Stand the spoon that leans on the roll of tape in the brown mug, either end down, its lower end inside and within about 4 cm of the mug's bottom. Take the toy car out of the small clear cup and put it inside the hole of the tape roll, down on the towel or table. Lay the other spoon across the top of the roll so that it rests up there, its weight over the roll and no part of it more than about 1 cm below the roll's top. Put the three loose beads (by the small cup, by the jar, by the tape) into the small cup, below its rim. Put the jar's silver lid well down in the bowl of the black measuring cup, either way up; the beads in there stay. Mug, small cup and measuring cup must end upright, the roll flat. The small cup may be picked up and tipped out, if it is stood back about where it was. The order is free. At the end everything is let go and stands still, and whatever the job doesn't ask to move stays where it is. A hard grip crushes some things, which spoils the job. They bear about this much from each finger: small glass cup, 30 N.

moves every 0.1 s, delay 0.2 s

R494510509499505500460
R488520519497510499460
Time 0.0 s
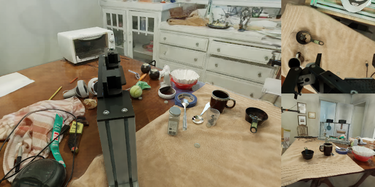C531 R602521347523597502472508404088e689471292

R482529528496514499460
R483526526496513498460
R481528528495514498469
R479528528495516499479
R476528530495518499488
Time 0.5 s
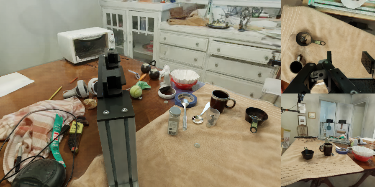C531 R599528353524597497463507407052e683468294

R480522524495515500500
R478521526495515500500
R476522528495516500500
R474524531495518500500
R477519526496515500500
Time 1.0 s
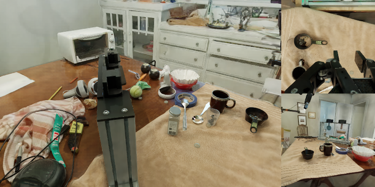C531 R593539362525596488448503415036e672463301

R477521528495515499500
R475523529495516499500
R473525532495518499500
R477521528496515500500
R476522529495515499500
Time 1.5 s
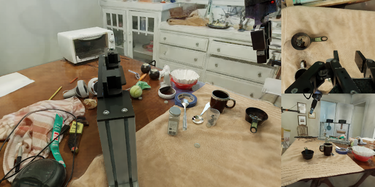C531 R587548371524595479434500425036e660460309

R475523530495516499500
R473525533495518499500
R477521529496515500500
R476523531496515499500
R475524532496516499500
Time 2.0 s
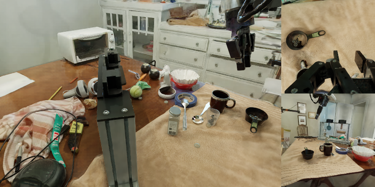C531 R581558381521593470422498438036e648460320

R473526534496518499500
R477521530496515499500
R477523531496515499500
R475525533496516499500
R473527536496517499500
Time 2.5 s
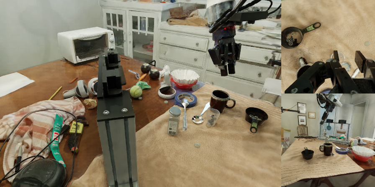C531 R575568390517591462412497452036e637464331

R477522530496514500500
R476524532496515499500
R475525533496516499500
R473527536496518499500
R477522531496515499500
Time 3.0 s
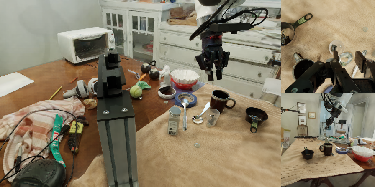C531 R569577399512589456405496468036e627470341

R477524533496515499500
R475525534496516499500
R473527536495517499500
R478521530496514499500
R478524529495514499500
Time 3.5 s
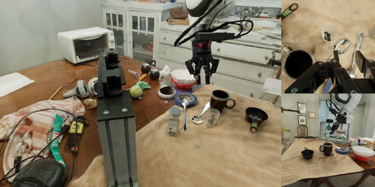C531 R562587409504587451401496486036e620478352

R477525528494515498500
R477525527494516498500
R481520522495513498500
R485518512495511499500
R488515503495509499500
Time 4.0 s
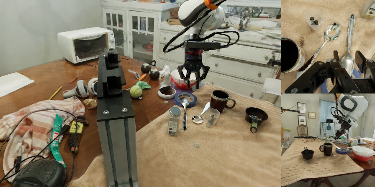C531 R556598418496585447400498503036e614489361

R489512497496508499500
R490510496497507500500
R491508497498506500500
R491507498499506500500
R491507498499505500500
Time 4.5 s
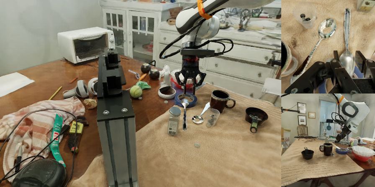C531 R554606419494583444401500511036e612494365

R491507497499505501500
R491508497499505501500
R492507497499505501500
R494504498500505500500
R494502498500504500500
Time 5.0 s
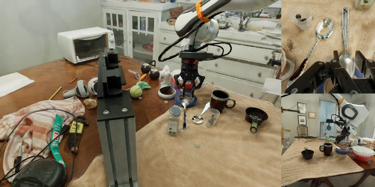C531 R552609418492582443401500514036e611496365

R494499499500503501500
R494499499500503501500
R495499499500503501500
R495499499500503501500
R496499499
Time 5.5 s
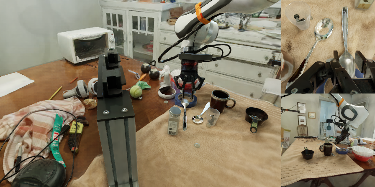C531 R552610418492582443401500515036e611496365

R498498499
R499498499
R500498499
R501498499
R501498499
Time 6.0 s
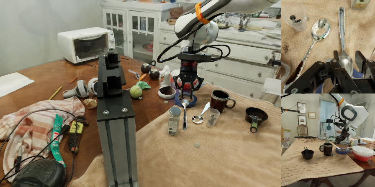C531 R551610417490582443402500518036e611496365

R501498499
R501497500
R501497500
R501498500
hold
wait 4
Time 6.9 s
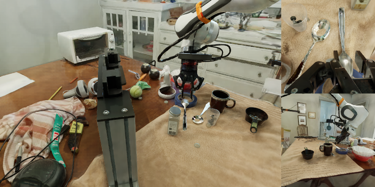C531 R551609417489582443402500518036e611496365

R498509492
R496518485
R494526478500501500500
R494530474
R495526478
R497521483
R498514490
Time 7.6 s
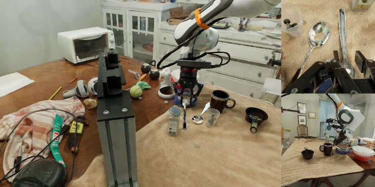C531 R550616411489581443402500519036e610496365

R498510494
R498507497
R498505498
R498504499
R499504500
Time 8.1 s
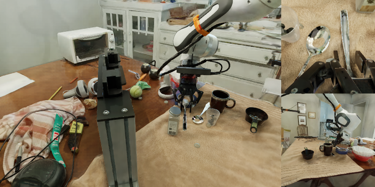C531 R549621407489581443402500520036e609496364

R499503500501499500464
R499503500501499500464
R498503500501499501467
R498502501501499501477
R499502501501499500486
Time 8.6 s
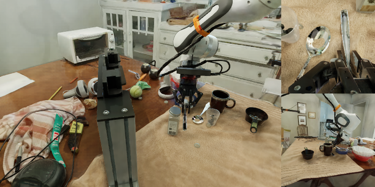C531 R549621407489581443402500520019e609496364

R500502501500499500491
R501502501500499500491
R501502501500499500491
R501502501
R501502501
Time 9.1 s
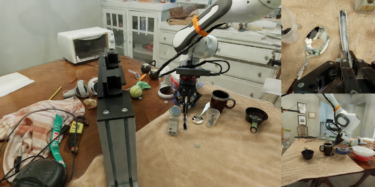C531 R548622407489582443402500520009e609496363

R501502501
R501502501
R503480502503500499491
R505457503507500498491
R513444505514500497491
R521436505521500496491
